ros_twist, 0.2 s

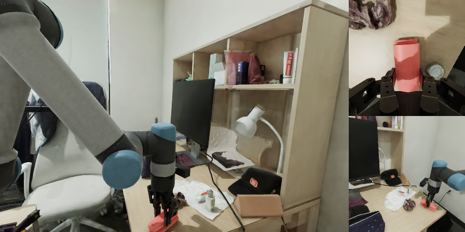R 492 -69 42, 0 0 -100, 18 -98 0, 38. Camera 238 -494 445, 56 82 -15, 83 -56 3

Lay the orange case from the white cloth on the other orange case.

twist: {linear: {x: 0.000, y: 0.000, z: 0.000}, angular: {x: 0.00, y: 0.00, z: 0.00}}
gripper: {position: 0.008}
